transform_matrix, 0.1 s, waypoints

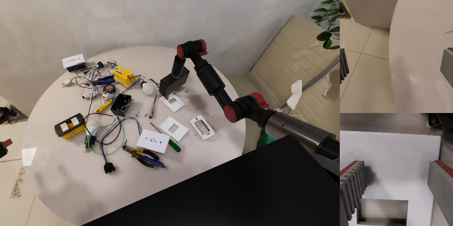R 624 -241 20, 19 7 -98, 36 -93 0, 44. L 541 448 131, 76 -1 -65, -1 -100 1, 70. Base. Head -22 55. Camera 104 -25 658, 53 -22 -82, -38 -93 0
right matrix: 0.914 0.358 0.193 0.624 0.350 -0.934 0.075 -0.241 0.207 -0.001 -0.978 0.020; gripper: 0.044
left matrix: 0.654 -0.011 0.756 0.541 0.000 -1.000 -0.014 0.448 0.757 0.010 -0.654 0.131; gripper: 0.070
base: 0.000 0.000 0.000
head: -0.384 0.959

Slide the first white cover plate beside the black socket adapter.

right matrix: 0.916 0.355 0.186 0.623 0.348 -0.935 0.069 -0.238 0.198 0.001 -0.980 0.022
left matrix: 0.648 -0.009 0.761 0.541 0.007 -1.000 -0.018 0.447 0.761 0.017 -0.648 0.131
head: -0.383 0.956
